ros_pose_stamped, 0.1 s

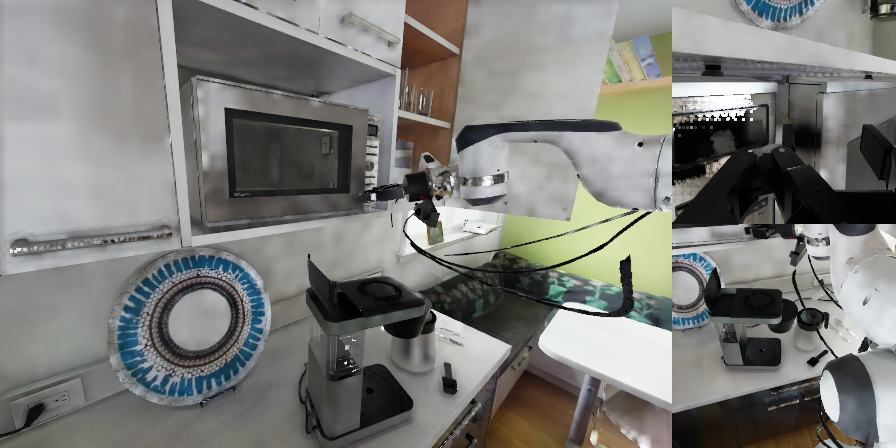R 696 180 569, 54 82 -21, -83 55 0, 52. Camera 137 613 647, 83 -52 -21, -53 -85 3
pose: {position: {x: 0.6962, y: 0.1797, z: 0.5690}, orientation: {x: -0.370, y: 0.686, z: 0.297, w: 0.552}}
gripper: {position: 0.0523}

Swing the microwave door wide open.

pose: {position: {x: 0.6818, y: 0.1840, z: 0.5691}, orientation: {x: -0.371, y: 0.685, z: 0.297, w: 0.552}}
gripper: {position: 0.0521}
